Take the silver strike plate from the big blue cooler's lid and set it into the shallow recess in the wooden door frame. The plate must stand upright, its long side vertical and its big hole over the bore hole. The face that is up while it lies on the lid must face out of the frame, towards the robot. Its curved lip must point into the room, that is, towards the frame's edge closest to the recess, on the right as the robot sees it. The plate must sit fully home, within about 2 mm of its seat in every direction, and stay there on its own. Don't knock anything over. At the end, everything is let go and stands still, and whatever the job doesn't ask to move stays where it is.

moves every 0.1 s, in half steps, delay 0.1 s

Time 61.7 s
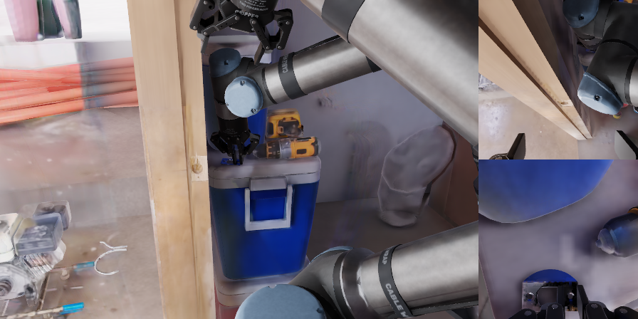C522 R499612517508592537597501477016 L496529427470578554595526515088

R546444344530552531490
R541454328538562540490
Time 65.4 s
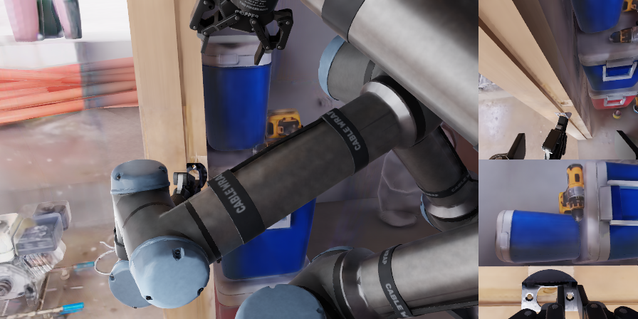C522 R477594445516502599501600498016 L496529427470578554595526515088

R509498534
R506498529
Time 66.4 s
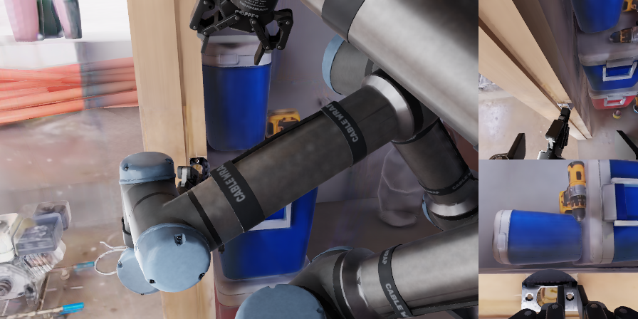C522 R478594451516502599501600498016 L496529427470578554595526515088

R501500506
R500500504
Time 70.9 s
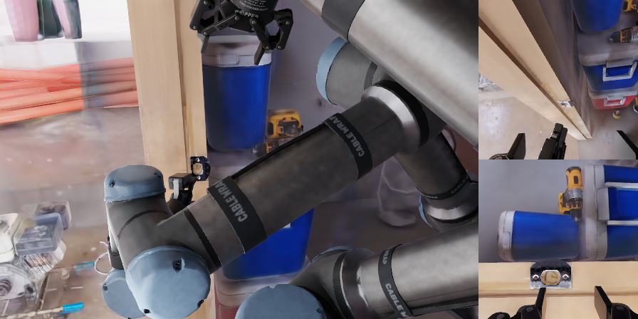C522 R476594439516502599501600498051 L496529427470578554595526515088

hold
hold
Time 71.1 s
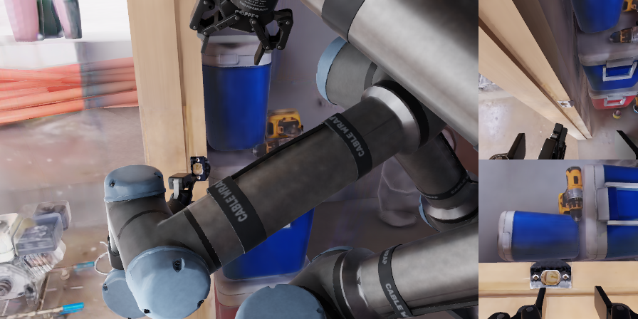C522 R476594439516502599501600498051 L496529427470578554595526515088

hold
hold
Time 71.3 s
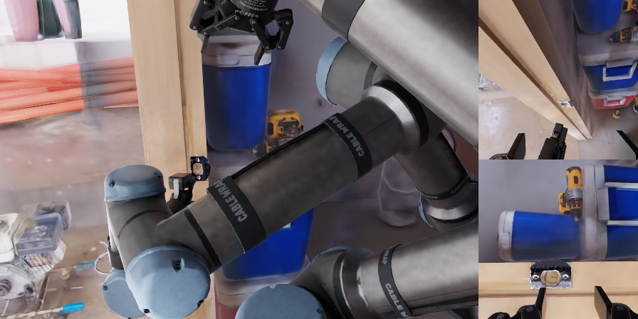C522 R476594439516502599501600498051 L496529427470578554595526515088

hold
hold
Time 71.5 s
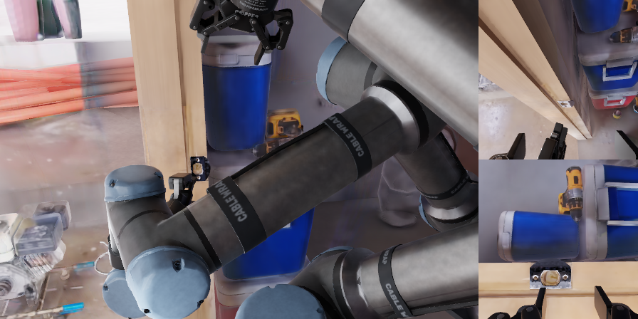C522 R476594439516502599501600498051 L496529427470578554595526515088

hold
hold
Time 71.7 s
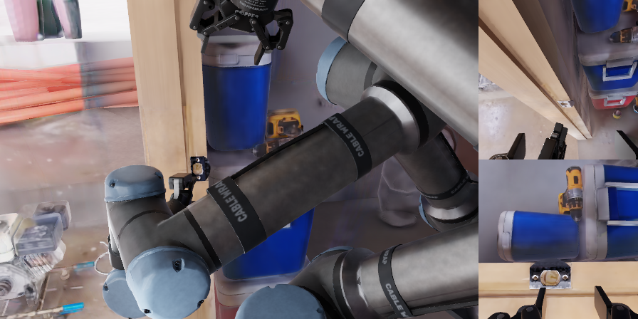C522 R476594439516502599501600498051 L496529427470578554595526515088

hold
hold
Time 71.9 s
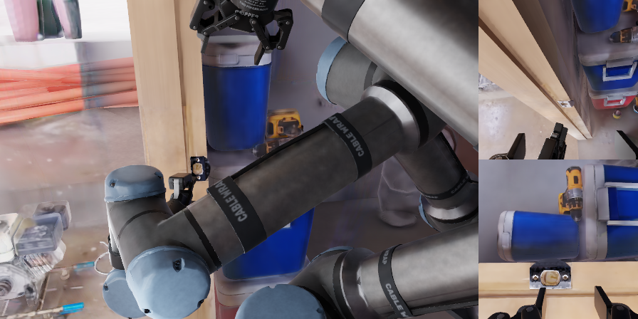C522 R476594439516502599501600498051 L496529427470578554595526515088

done
